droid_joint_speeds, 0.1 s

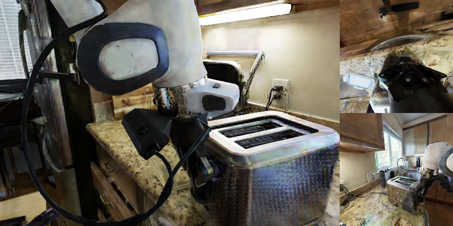R joints -9 -7 1 -160 1 164 -2, 419 -64 99, 17 -3 -98, 13 99 0, 0. Camera 206 -346 361, 46 84 -30, 87 -49 -3

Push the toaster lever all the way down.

[0.01, -0.04, -0.02, 0.04, -0.01, -0.08, 0.01, 1.00]
